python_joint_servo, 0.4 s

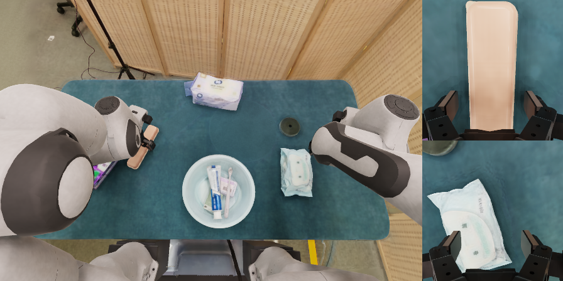R joints 3 -10 -26 -154 -8 145 -43, 373 -402 151, 0 0 -100, -31 -95 0, 65. L joints -13 18 13 -148 -15 166 -10, 439 275 21, 1 1 -100, -35 -94 -1, 70. Camera 139 -24 858, 37 1 -93, 3 -100 0
right.servo_j([0.046, -0.180, -0.454, -2.697, -0.137, 2.524, -0.758])
right.gripper.move(0.065)
left.servo_j([-0.224, 0.316, 0.224, -2.579, -0.264, 2.890, -0.178])
left.gripper.move(0.070)

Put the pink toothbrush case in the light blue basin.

left.servo_j([-0.221, 0.314, 0.223, -2.579, -0.264, 2.881, -0.170])
left.gripper.move(0.066)
